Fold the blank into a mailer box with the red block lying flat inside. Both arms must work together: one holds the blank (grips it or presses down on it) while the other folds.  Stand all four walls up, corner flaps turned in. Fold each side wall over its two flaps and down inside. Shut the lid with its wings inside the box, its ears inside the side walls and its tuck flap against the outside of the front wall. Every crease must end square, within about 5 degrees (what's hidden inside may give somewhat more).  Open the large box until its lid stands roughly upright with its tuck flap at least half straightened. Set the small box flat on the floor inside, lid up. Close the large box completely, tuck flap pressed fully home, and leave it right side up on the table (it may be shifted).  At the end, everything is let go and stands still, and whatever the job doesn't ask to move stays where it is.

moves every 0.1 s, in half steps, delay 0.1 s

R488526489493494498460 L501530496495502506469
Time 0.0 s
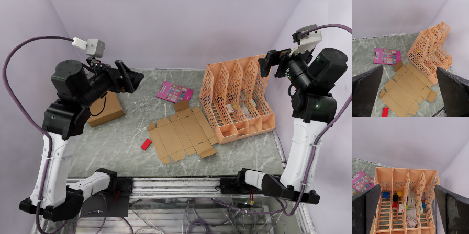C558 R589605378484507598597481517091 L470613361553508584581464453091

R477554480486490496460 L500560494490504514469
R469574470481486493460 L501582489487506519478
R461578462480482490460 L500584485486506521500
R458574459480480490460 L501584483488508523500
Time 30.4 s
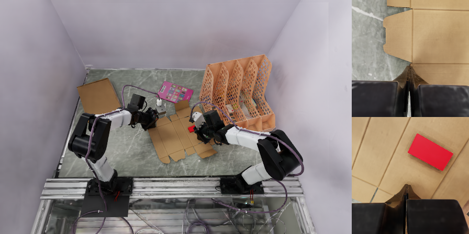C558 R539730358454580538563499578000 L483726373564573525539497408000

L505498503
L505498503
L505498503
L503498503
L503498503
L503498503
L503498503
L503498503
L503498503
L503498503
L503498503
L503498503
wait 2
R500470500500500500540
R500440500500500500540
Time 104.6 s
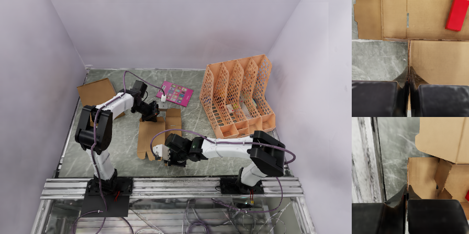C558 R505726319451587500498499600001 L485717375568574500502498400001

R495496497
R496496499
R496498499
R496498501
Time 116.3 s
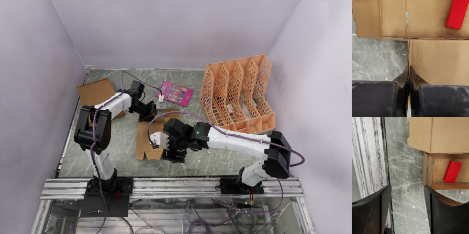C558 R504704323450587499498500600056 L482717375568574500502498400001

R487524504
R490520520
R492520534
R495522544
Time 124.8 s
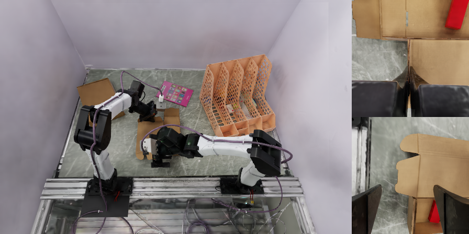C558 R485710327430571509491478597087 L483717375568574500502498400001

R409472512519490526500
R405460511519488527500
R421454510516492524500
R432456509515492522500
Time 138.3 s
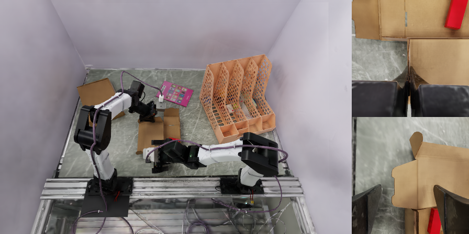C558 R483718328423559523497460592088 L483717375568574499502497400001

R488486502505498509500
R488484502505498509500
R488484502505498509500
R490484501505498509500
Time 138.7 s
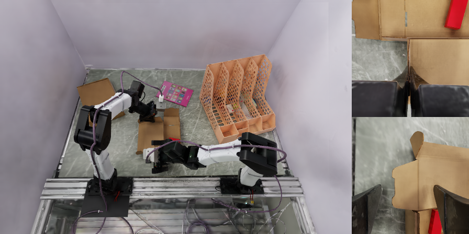C558 R483719328422558523497460592088 L483717375568574499502497400001

R490486501504498507500
R494490500504498505500
R496492499
R497496499
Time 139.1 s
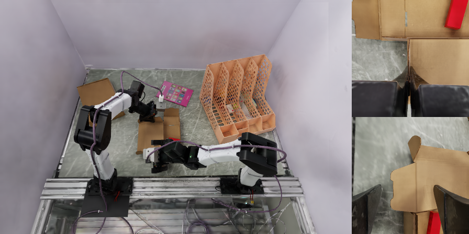C558 R482717329421556524498458591088 L483717375568574499502497400001

hold
R500496506494500500460
R502494512487500498460
R502490518474500498460
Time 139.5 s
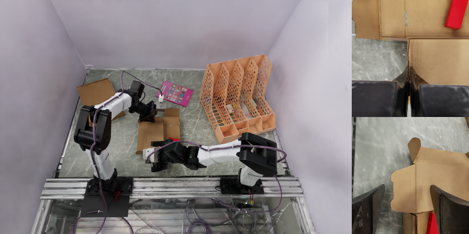C558 R481717328420555524498458591063 L482717375568574499502497400001

R501484523461500498460
R495474523449500499460
R495474516442498497471
R497486505438496497492
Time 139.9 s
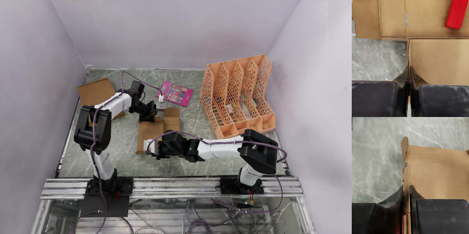C558 R481714333420557517499470595004 L482717375567574500502498400001

R502498499437496493500
R501502497444496495500
R501500497448496495500
R503498495463496495500
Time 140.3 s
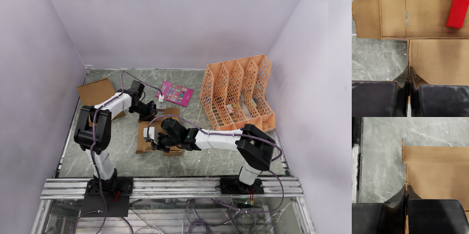C558 R481714335420560503498493600001 L482717375567574500502499400001

R502494493473496496500
R501494491482498497500
R501494491486498496500
R501496491489498497500
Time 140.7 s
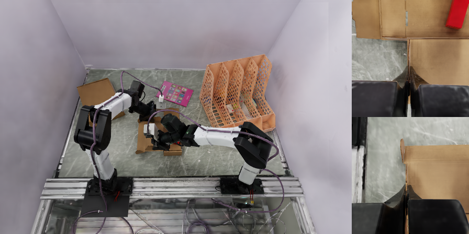C558 R481714335420560496497503600001 L482717375567574500502498400001

R502496493489498497500
R502496493489498497500
R502498493491498499500
R502500493
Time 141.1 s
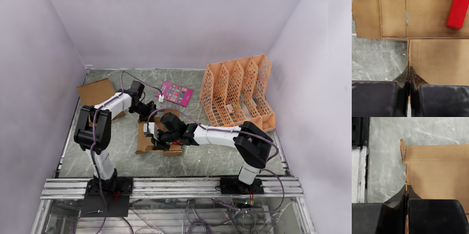C558 R481713335421561494497506600001 L482717375567574499502498400001

R501502496
R501502496
L501498504
L501498504
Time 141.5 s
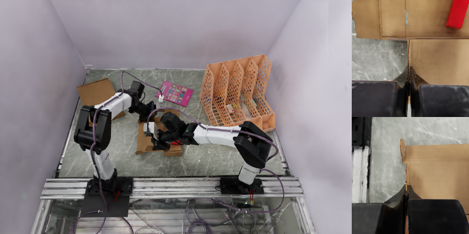C558 R481713335421561492497509600001 L482717374567574499502496400001

L501498504
L499498504
L499498504
L499498504
L501498504
L501498504
L501498504
L501498504
L501498504
L501498504
L501498504
L501498504
L501498504
L501498504
R502498499504500499530 L501498504
R501494497508502499530
R502490499515502500524
R501486502521504502500
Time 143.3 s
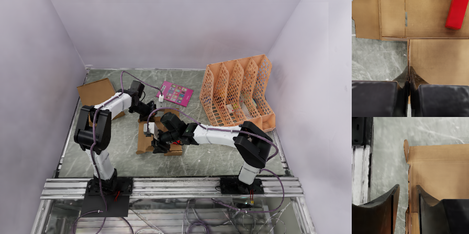C558 R481713334421561491496510599029 L483717375568574500502498400001

R502486506521504502500 L498500494
R504484511520506502500 L498502494
R504482518518506503500 L498500494
R504482518518506503500 L498500494
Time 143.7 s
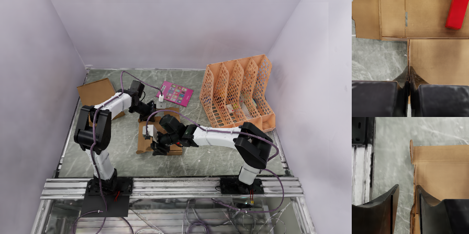C558 R481714332422562492496508600030 L483717375568573500502499400001

R503482516518504503500 L498502494
R503482516516504503500 L498500494
R502482512514502504500 L498500494
R501490510509502503500 L499500496
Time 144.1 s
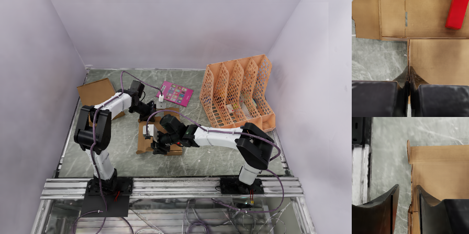C558 R481712333422562495497504600030 L483717375568574500502498400001

R500498506507502502500
R497502503
R494500502
R494496502
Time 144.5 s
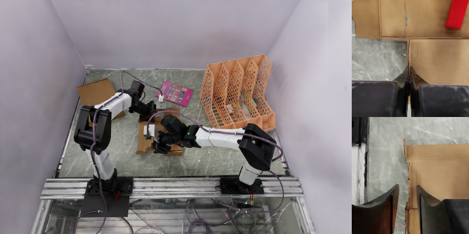C558 R482712334422562498498500600030 L483717375568574500502498400001

R494498502
hold
hold
hold
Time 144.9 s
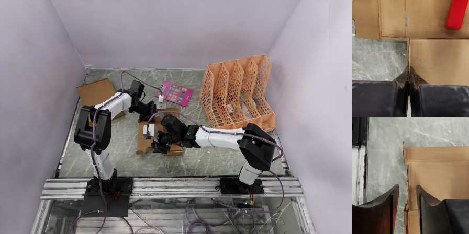C558 R481711334421561499498499600030 L483717375568574500502498400001

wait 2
R502494506
R501484510
R501482516
R499480517
R498480521
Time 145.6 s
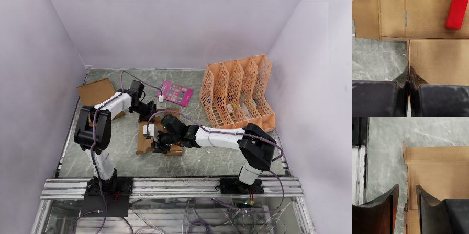C558 R481711335421561499498499600030 L482717375568574499502497400001

R498484521
R500490521
R499494517
R499498515
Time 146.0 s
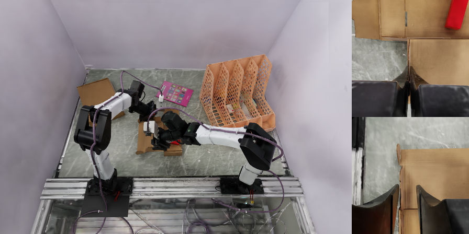C558 R481709337420560500498498600030 L482717375568574499502497400001

R499502509495498497500
R500504506494498495500
R500506506494498495500
R500504506496498495500
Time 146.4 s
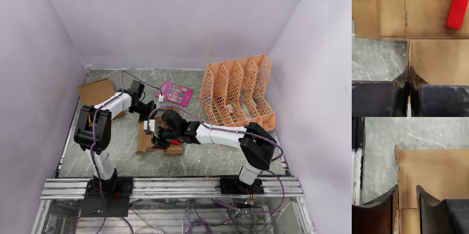C558 R481708338420560499498498600030 L482717375568574499502497400001

R498504507
R499504504
R503504501
R502504499
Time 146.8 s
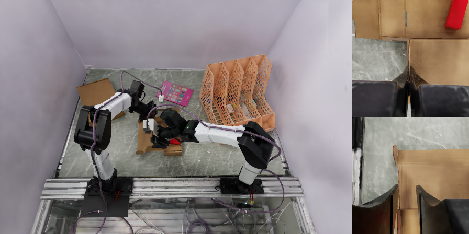C558 R481708339421561498498499600030 L482717375568574499502497400001

R502500499
hold
R499494490
R498488482
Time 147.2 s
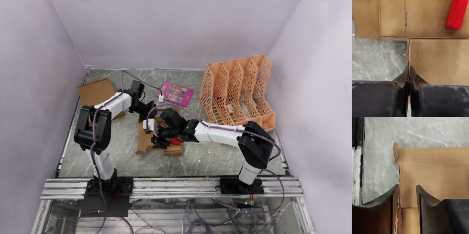C558 R481709339421562497497500600030 L482717375568574499502497400001

R498486475
R500486479
R502472479
R504456480
R505458484
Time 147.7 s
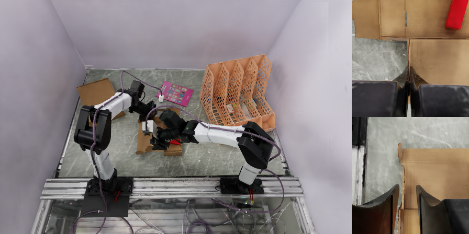C558 R481709337422563496495501600030 L482717375568574499502497400001

R503456489502504506500
R500464494502504506500
R501474496501506504500
R499476496501506504500
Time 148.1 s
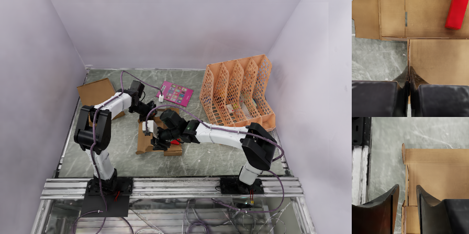C558 R482707336422563496495501600030 L482717375568574499502497400001

R499474496501506504500
R499476496502504506500
R499482496
R497492499
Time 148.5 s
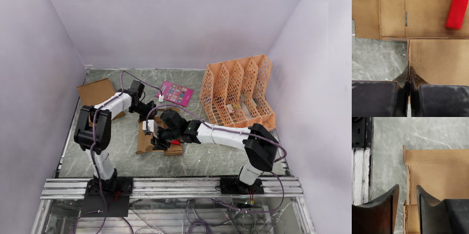C558 R482705335422562497497501600030 L482717375568574499502497400001

hold
R498508501
R499508503
R499508503
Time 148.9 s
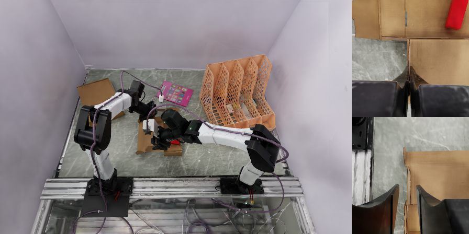C558 R481703335421561498498500600030 L482717375568574499502497400001

R498508501
R500508500
R500508500
R500508500
R502510499
R504510499
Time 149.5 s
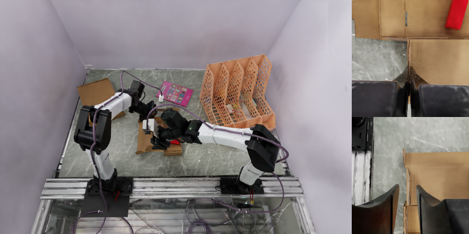C558 R481702335420560498498500600030 L482717375568574499502497400001

R504510499
R504510499
R504510499
R502510499
R502506499
hold
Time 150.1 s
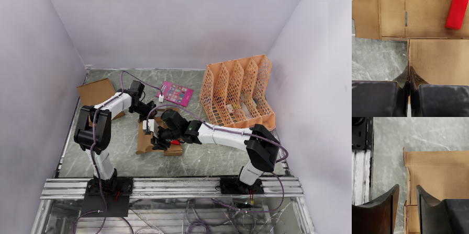C558 R481703335421561498498500600030 L482717375568574499502497400001

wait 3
R520498496500500494500
R538498494500500487500
R558498490500500481500
R571494486502500479500
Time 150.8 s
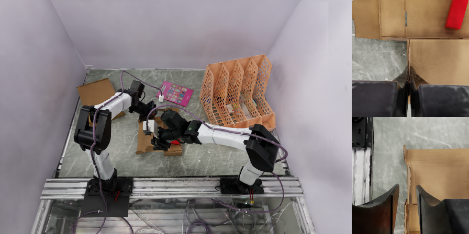C558 R483705334422563497497501600030 L482717375568574499502497400001

R580496494503502484500
R584506501505502490500
R587520504504502492500
R583526503
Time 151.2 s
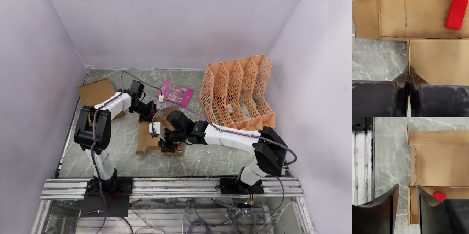C558 R493706333427568498498501600030 L482717375568574499502497400001

R559524502
R537520499
R518518498504496505500
R511516501504496507500
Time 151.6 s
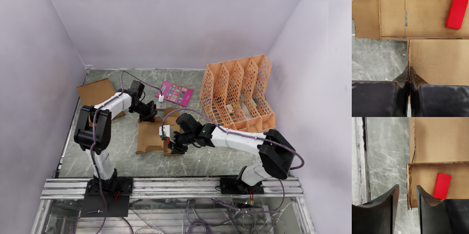C558 R503713333430572498499502600030 L482717375568574499502497400001

R504514505505496509500
R498514507505496509500
R494504506505498509500
R491508505502498508500
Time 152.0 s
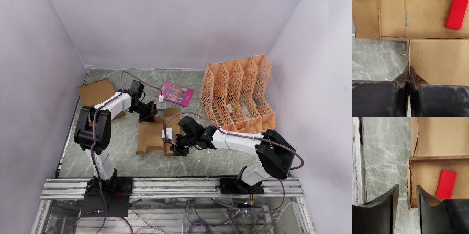C558 R505718333430571498499501600030 L482717375568574499502497400001

R493512504502498506500
R495518504
R499514503
R497510503
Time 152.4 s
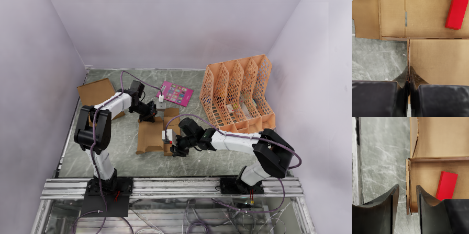C558 R505721333429570498498500600030 L482717375568574499502497400001

R497508503
R497512503
R499518503
R499512503
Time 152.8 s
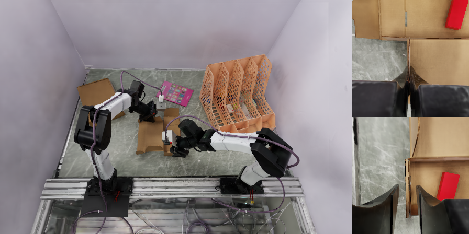C558 R504722333428570499498500600030 L482717375568574499502497400001

R499504503
R497498503
R497496503
R499496503
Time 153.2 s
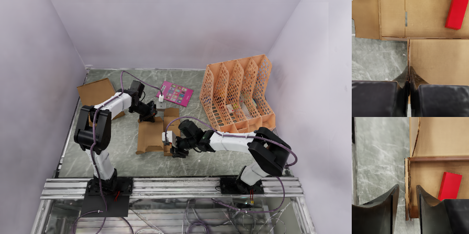C558 R504724333428570499498500600030 L482717375568574499502497400001

hold
R500498500500498500470
R500498500500498500470
R500498500500498500482
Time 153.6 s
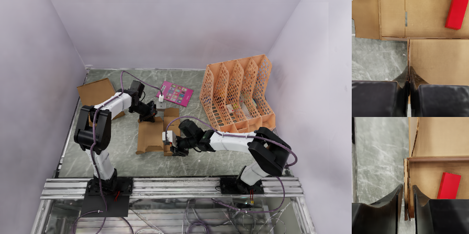C558 R504724334428569498498500600013 L482717375568574499502497400001

R500498500500500500493
R500498500500500500493
R500498500500500500493
R500500500
R500500500
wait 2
L499500498506500500499
L499500498515500501499
L499500498523500501499
L497500497530500501499
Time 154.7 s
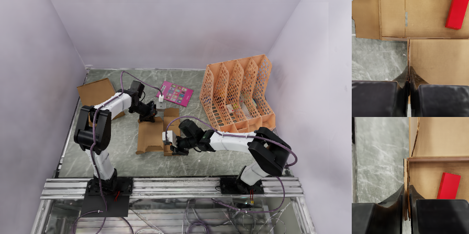C558 R504724334428569498498500600007 L482717375568573501502499400001

L496500499524498503499
L499500503518498503499
L499502504511498503499
L499502503509498501499
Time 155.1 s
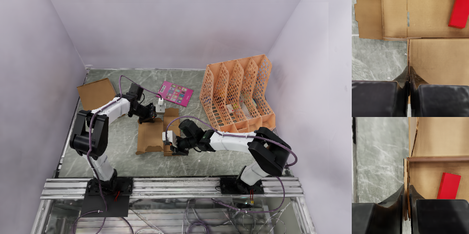C558 R504724333428569498497500600007 L482717374568573507502507400001

L499500503507498502499
L497500503507498502499
L497500503506498500499
hold
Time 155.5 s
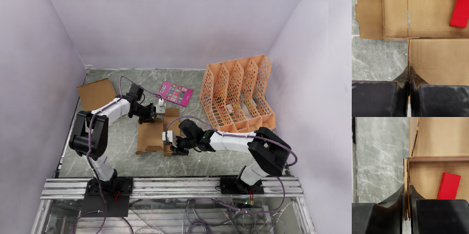C558 R504724333428569498497500600007 L482717374567573508502509400001

hold
L498500501501500502529
L498500501501500502529
L499496498496500501524
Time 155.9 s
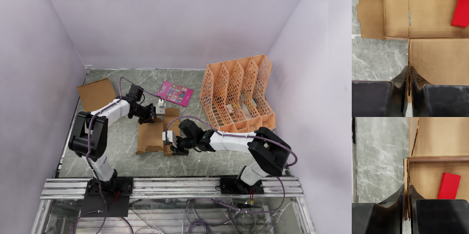C558 R504724333428569498497500600007 L482717375567573510502512401016

L501490496494500500500
L503478495487500498500
L503466495480500498500
L504452499476500497500
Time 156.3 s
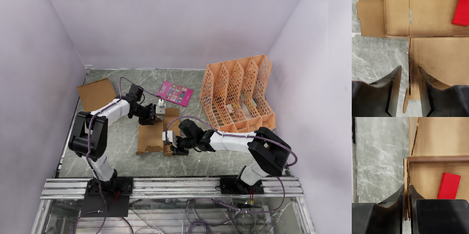C558 R504724333428569498497500600007 L482716375566574510502511401029

L505450494468502498500
L503476484468502498500
L500498475470502497500
L499510469473502496500
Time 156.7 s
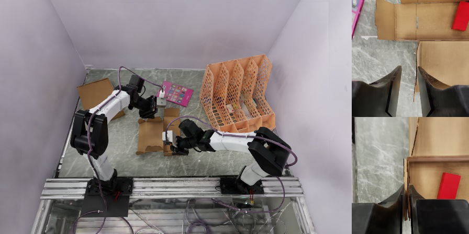C558 R504724334428569498498500600007 L483708378566575507502508400029

L501508477477502495500
L503506484483500493500
L505504488485500492500
L504502492489500493500
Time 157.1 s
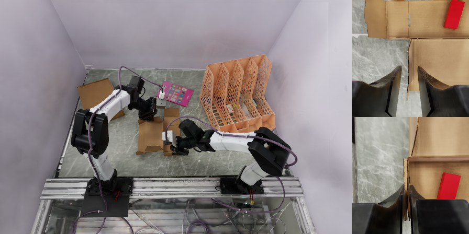C558 R504724334428569498498500600007 L482709375565576503502502400029

L505498496492500494500
L504496501
L503496501
hold
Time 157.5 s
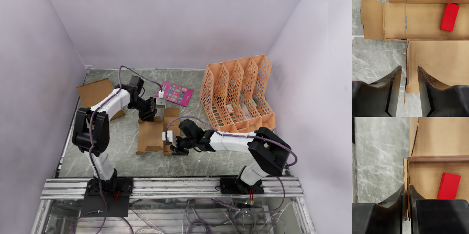C558 R504724334428569498498500600007 L482709375567574499502497400029

hold
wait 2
L500502494
L500502485
L500502485
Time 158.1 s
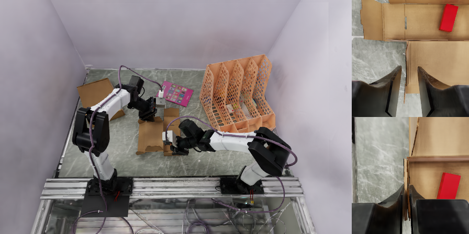C558 R504724334428569498498500600007 L483709374568574499502497400029

L500502479
L500500475
L500498475
L501494477506502500500
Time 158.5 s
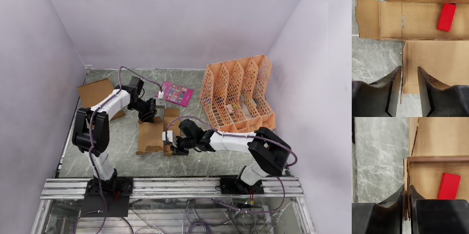C558 R504724334428569498498500600007 L482710373567574498502495400029

L503492478506502500500
L504496480506502500500
L505496482506502500500
L504498486
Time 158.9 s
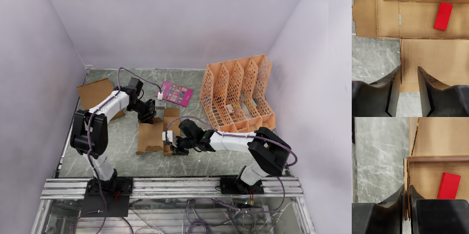C558 R504724334428569498498500600007 L482709371568574498503495400029

L505498488
L505498490
L505498488
L503496491
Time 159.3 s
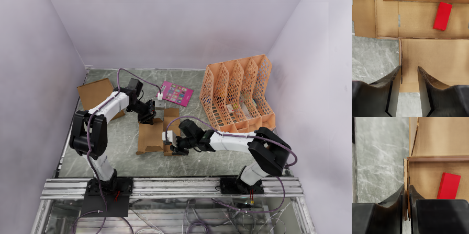C558 R504724334428569498498500600007 L482709370568573499503495400029

L503496497
hold
L498504501
L496506499
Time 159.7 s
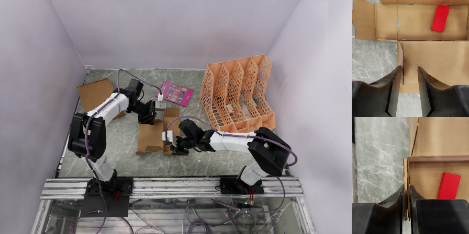C558 R504724334428569498498500600007 L483708369568573500502498400029

L496506499
L496504501
L498504501
hold
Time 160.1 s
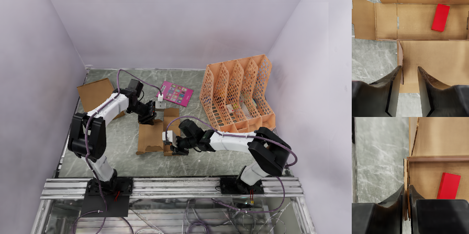C558 R504724334428569498498500600007 L482708369568573500502498400029

L498496513
L498492521
L499490523
L502482525
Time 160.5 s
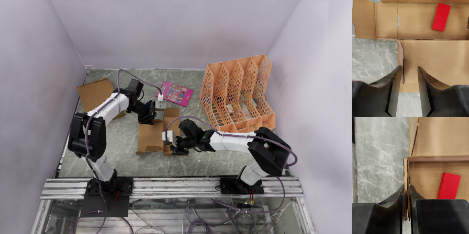C558 R504724334428569498498500600007 L482708370568574500502498400029

L499478523
L498472521
L497472524
L495482516
